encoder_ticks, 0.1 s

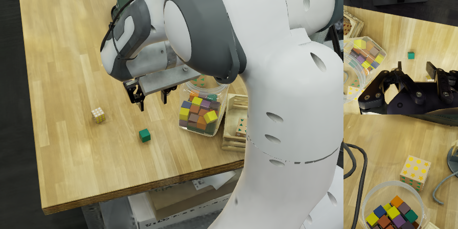R joints 2 11 -7 -138 5 148 -4, 495 -38 173, -2 3 -100, 9 100 3, 57. Camera -168 282 1042, 54 -31 -78, -49 -87 0
2069,2172,1974,480,2104,3734,1998,57

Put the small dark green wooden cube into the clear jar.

2081,2238,1976,492,2089,3800,2002,58
